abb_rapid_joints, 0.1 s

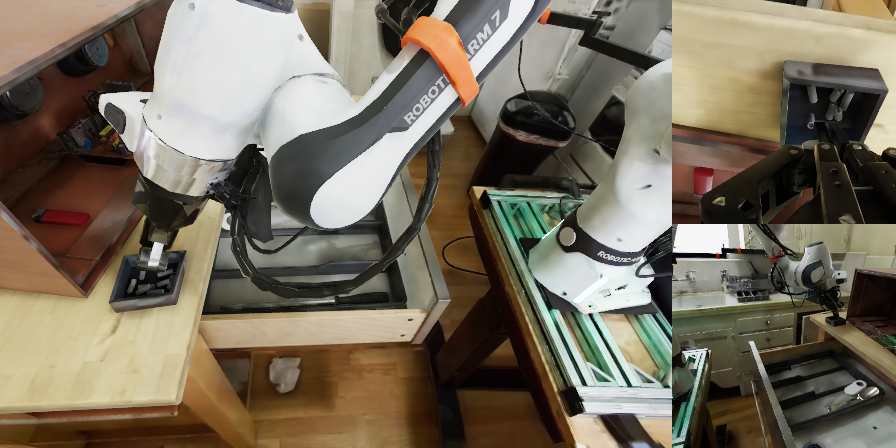R joints -1 25 12 -113 -13 166 8, 722 138 52, 49 10 -87, -20 98 0, 6. Camera 494 381 414, -3 -67 -74, -100 -2 6
MoveAbsJ [-1.3,24.5,11.6,-112.7,-13.5,166.0,8.4], vmax, fine, tool0;
g_MoveTo 6.0;

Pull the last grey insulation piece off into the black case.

MoveAbsJ [-0.8,25.1,11.0,-113.4,-14.1,167.2,8.9], vmax, fine, tool0;
g_MoveTo 0.1;
